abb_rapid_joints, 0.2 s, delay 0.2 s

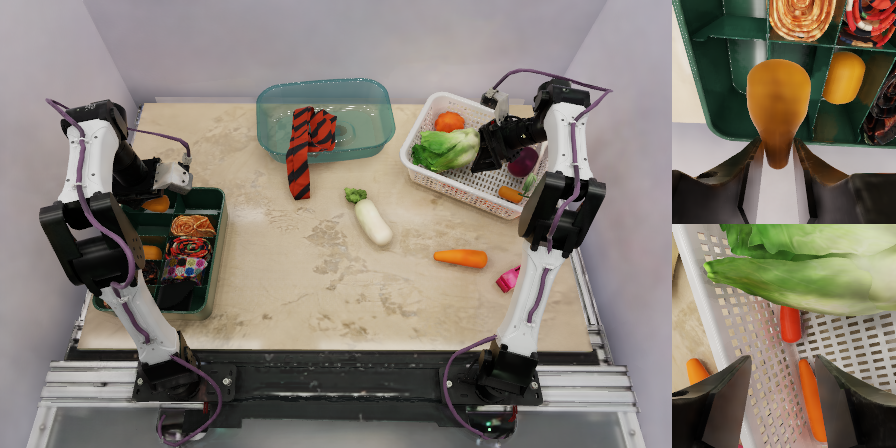R joints -14 139 134 -79 -43 -52, 480 -328 125, 24 64 -73, 69 -64 -33, 53. L joints 17 112 102 -80 6 103, 356 431 146, 1 -10 -100, -100 -6 -1, 24. Camera -154 6 977, 48 0 -88, 1 -100 0
T_ROB_R: MoveAbsJ [-14.3,138.9,134.0,-78.7,-42.6,-52.1], vmax, fine, tool0;
T_ROB_R: g_MoveTo 53.5;
T_ROB_L: MoveAbsJ [16.9,112.2,101.6,-79.8,5.7,103.3], vmax, fine, tool0;
T_ROB_L: g_MoveTo 23.8;

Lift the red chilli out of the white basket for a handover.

T_ROB_R: MoveAbsJ [-14.4,138.9,134.0,-78.7,-42.8,-52.1], vmax, fine, tool0;
T_ROB_R: g_MoveTo 54.4;
T_ROB_L: MoveAbsJ [19.8,115.1,104.7,-84.3,5.5,108.2], vmax, fine, tool0;
T_ROB_L: g_MoveTo 8.8;
